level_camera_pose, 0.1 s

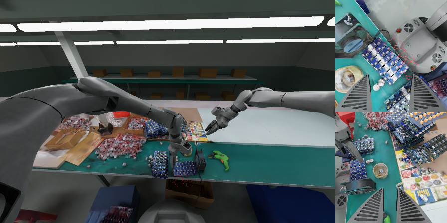R 296 515 517, -46 88 11, 23 0 97, 32. L 68 631 361, 12 99 -6, -67 3 -75, 106. Base. Camera 726, 0 54 84, 100 1 0
R574629379454588511523500597032 L517658340512599494433503425106 B500500500

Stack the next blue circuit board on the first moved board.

L509657341508599493417503444108
